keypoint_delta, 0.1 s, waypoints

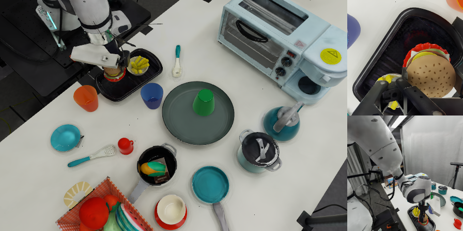R -210 761 573, 1 100 2, -98 0 22, 64. Camera 857, 0 89 45, 100 0 0

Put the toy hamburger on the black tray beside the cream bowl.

R502534492459500500538499485
